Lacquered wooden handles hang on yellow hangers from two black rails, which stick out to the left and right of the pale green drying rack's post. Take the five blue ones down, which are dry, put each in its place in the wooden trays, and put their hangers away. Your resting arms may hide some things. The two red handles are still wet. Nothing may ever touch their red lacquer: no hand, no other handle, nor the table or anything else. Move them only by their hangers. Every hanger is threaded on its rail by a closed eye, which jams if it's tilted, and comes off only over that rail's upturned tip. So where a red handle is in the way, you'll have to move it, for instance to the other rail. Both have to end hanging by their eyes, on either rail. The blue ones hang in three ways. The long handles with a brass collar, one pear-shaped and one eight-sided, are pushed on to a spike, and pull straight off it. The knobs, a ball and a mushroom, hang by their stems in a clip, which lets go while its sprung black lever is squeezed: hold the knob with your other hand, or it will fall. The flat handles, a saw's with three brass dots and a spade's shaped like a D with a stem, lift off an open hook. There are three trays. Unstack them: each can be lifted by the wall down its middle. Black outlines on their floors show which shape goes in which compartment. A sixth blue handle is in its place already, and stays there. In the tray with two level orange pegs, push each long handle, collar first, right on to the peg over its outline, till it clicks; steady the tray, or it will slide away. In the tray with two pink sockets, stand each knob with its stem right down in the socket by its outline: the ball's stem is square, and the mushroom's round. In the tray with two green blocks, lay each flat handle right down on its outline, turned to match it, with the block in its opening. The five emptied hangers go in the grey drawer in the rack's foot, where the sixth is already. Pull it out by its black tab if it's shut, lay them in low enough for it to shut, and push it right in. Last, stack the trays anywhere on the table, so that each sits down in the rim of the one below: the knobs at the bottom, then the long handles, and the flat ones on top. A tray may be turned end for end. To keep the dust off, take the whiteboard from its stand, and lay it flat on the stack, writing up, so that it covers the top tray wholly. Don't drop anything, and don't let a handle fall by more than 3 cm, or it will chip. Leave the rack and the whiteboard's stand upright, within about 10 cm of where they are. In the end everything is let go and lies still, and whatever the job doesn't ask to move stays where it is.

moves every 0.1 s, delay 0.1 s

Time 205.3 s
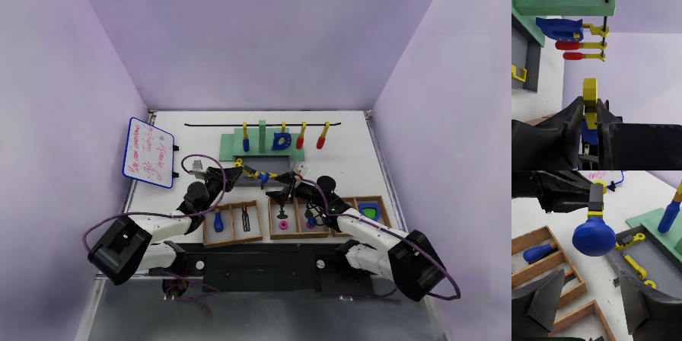C559 R510692350410509543543504590063 L483686366551502586501400501015

R488473512507503506500
R490473511507503506500
R491473510507503506500
R489474511507503506500
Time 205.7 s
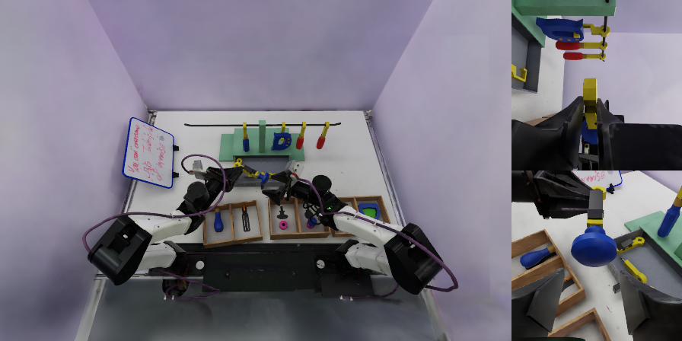C559 R507692351410508544544503590063 L483686366551502586501400501015

R488474511506502506500
R488474511506502506500
R491474510506502506500
R493474508506502507500
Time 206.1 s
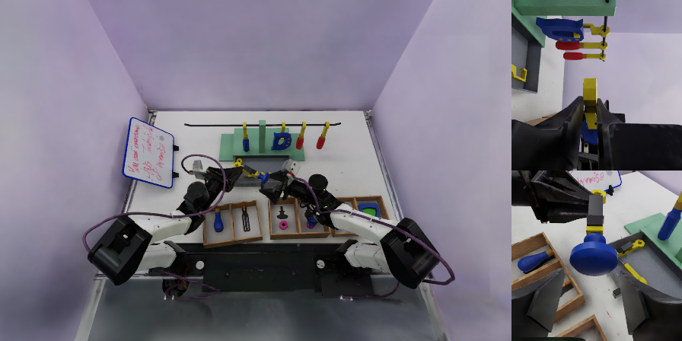C559 R505692353411508544545503589063 L483686366551502586501400501015

R495475507506502506500
R496475507506502506500
R496476506505502506500
R496476506505501506500
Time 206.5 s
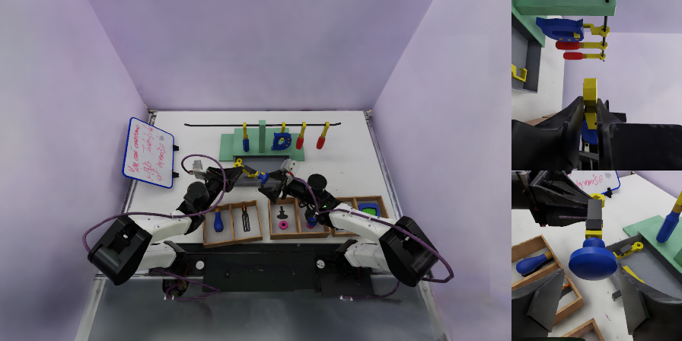C559 R504691353411507545545502589063 L483686366551502586501400501015

R496478505505501505500
R498485503503501504460
R499494501501500502460
R500500500500500500460
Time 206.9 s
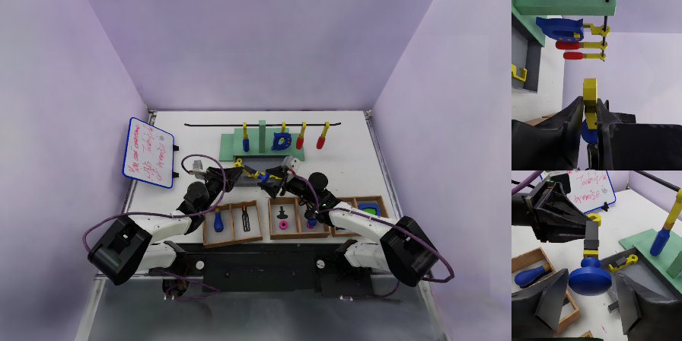C559 R503685355411500546546500589050 L483686366551502586501400501015

R501501500500500500460
R501502500500500500460
R501502500500500500460
R500502500
